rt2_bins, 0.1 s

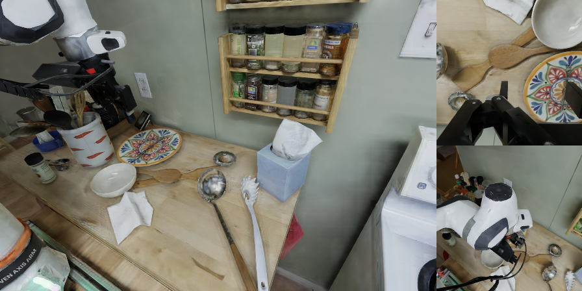R 347 -36 263, 12 -2 -99, 0 100 -2, 67. Camera 32 -528 525, 68 43 -59, 48 -87 -8

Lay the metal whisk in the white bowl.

0 136 134 122 129 129 129 110
